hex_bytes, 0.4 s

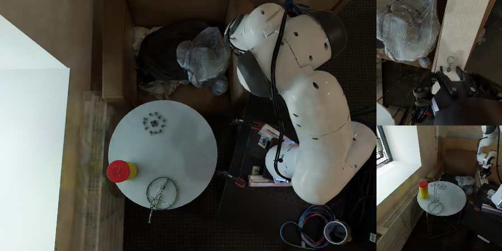R 301 1073 500, 0 100 0, 96 0 28, 48. Camera 1011, 0 99 15, 100 0 0

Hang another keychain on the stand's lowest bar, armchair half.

80980A7EF7F97F77FEFFF
